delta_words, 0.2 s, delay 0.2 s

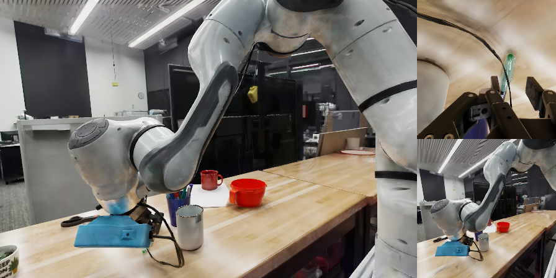R -178 299 506, 6 86 51, -100 1 10, 38. Camera 337, 0 9 100, 100 3 0

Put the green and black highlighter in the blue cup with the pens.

R right 2 down 16 near 2 tipnear 1 ccw 1 tipleft 1 open 1
